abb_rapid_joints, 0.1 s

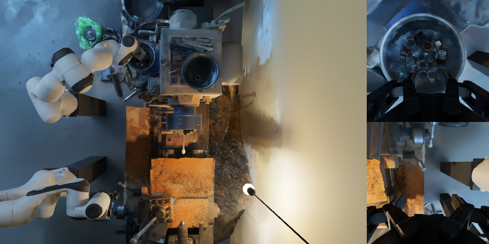R joints 0 -39 -1 -154 0 111 45, 321 -253 309, -5 1 -100, -100 1 5, 85. L joints 26 36 9 -125 -16 159 42, 432 578 -24, 0 0 -100, -62 -79 0, 42. Camera 689 141 1981, 3 0 -100, 100 1 3
T_ROB_R: MoveAbsJ [-0.5,-39.5,-0.8,-153.9,0.0,111.4,45.0], vmax, fine, tool0;
T_ROB_R: g_MoveTo 84.9;
T_ROB_L: MoveAbsJ [25.9,35.7,9.1,-124.8,-15.8,159.3,41.6], vmax, fine, tool0;
T_ROB_L: g_MoveTo 41.9;

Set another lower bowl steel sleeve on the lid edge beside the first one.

T_ROB_L: MoveAbsJ [24.3,34.7,10.4,-126.9,-18.0,160.1,36.2], vmax, fine, tool0;
